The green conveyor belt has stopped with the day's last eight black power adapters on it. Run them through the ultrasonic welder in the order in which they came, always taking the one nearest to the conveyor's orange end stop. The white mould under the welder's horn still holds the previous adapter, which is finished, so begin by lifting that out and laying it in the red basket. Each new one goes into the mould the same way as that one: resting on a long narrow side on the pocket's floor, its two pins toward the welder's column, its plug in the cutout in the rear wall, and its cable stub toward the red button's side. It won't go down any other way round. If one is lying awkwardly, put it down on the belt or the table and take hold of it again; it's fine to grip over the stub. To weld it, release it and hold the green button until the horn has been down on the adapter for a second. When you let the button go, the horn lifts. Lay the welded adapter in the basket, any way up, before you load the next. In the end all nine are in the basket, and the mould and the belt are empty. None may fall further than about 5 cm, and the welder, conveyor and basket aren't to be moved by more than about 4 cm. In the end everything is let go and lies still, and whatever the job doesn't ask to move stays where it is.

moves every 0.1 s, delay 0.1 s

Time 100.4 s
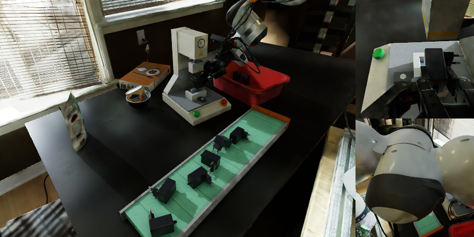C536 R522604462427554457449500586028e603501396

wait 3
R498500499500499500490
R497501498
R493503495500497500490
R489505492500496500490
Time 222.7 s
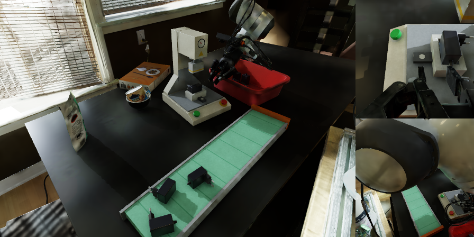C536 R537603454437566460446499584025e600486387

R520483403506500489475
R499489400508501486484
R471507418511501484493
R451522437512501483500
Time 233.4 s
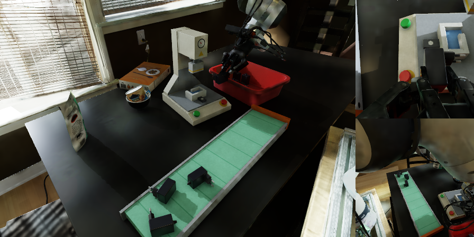C536 R552594460444575466448499585028e602478383

R554453532513497477490
R548462538515498472490
R545471544518499468490
R540491543521500465490
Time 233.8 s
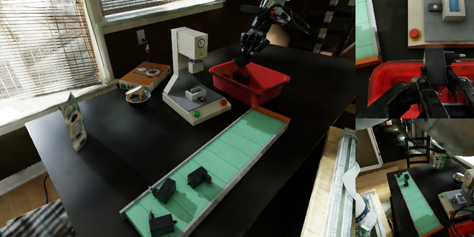C536 R576578471469593481445499584028e603468375

R536508541522500463490
R530534531522500463490
R525553523522500464490
R517568516520499468490
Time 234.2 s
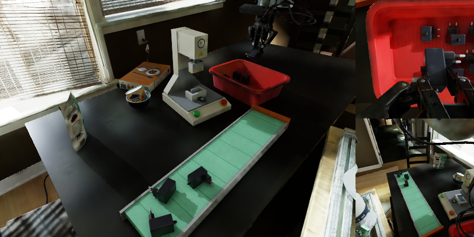C536 R590585480507600503447501585028e596468372

R510577513519499472490
R501573511515498478490
R495566511512498483490
R487552512508497490490
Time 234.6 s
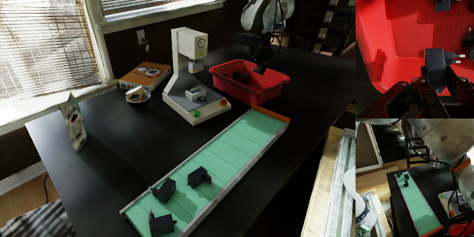C536 R595604480528595516447501585028e588473374

R483541513506497494490
R481534513504497497490
R480531513503497498490
R478530513502497498490
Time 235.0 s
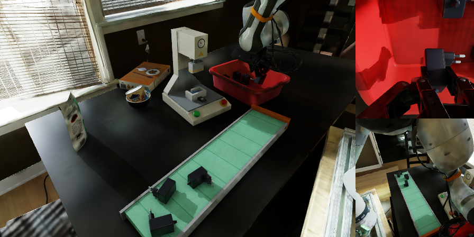C536 R595612480531593518447501585028e583479377

R477532513502497499490
R475531513502497499490
R475531512502497499490
R475527512502498500490
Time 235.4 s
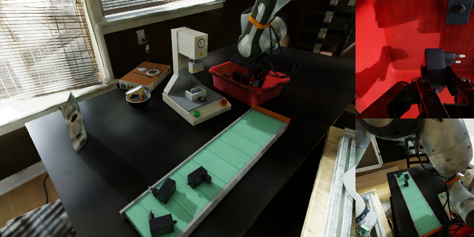C536 R595617481532593518447502585028e581482379

R475523511502498500490
R476519511502498501490
R476516510502497501490
R477515509501497501490
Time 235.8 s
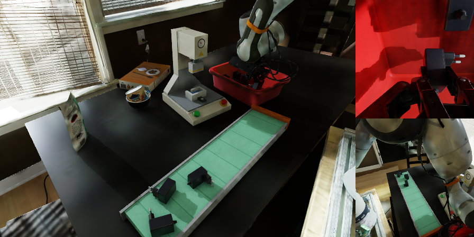C536 R595619481533593519447501585028e580484380

R477515509
R477515508
R481513508
R488510507
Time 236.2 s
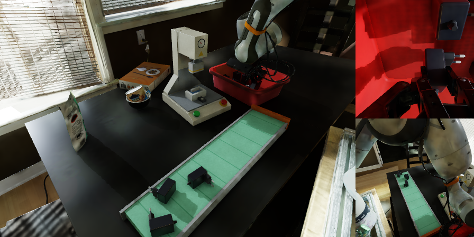C536 R590622482531593519446501584028e579486381

R496505505
R501501504
R503498502
R503498500
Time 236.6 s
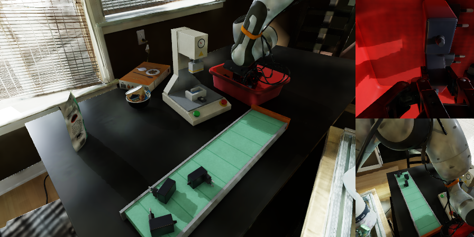C536 R589623484532593520445500584028e579488382

R501498498
R499498497
R498498497
R498498497
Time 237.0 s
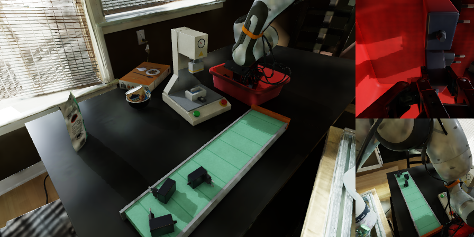C536 R589623484532593520445500584028e579488382

R499498497
R500497498
R500497498
R500497498
R500498497
R500498497
R501499497
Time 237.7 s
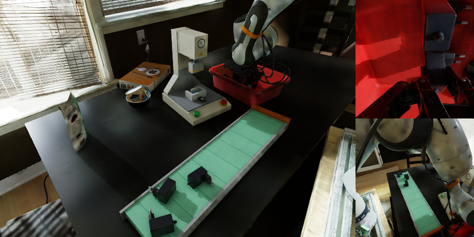C536 R589623484531593521445500584028e579488382

R501500497
R501500497
R500500498
hold
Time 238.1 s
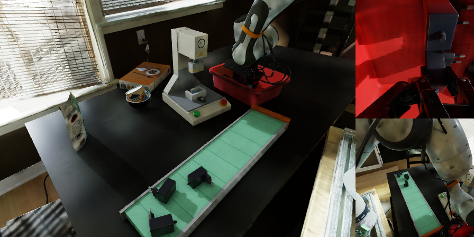C536 R589623483531593520445500584028e579488382

hold
hold
hold
R500500500500500500514
R501500501500500500513
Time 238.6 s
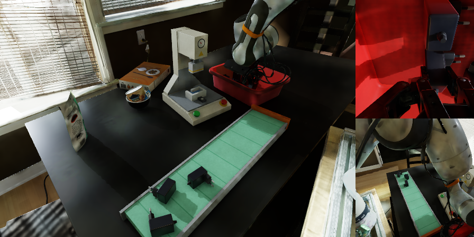C536 R589623483531593520445500584028e579488382

R501500501500500500513
R501500501500500500506
R499495500
R497490498
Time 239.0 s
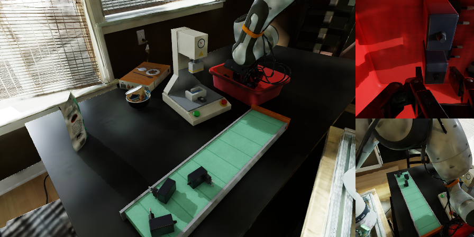C536 R589622484531593520445500584041e579487381

R492476494499499499500
R488463490498497499500
R482449483494488496521
R477439478490480494521
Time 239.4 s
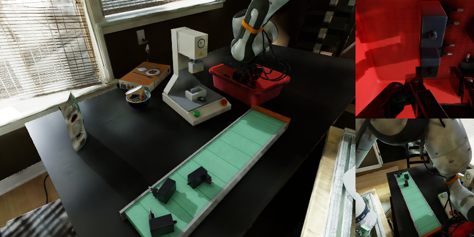C536 R585615483531593521442501582044e580482378

R473436467485471492519
R471438459482465491510
R469446448481462491500
R469453441481461491500
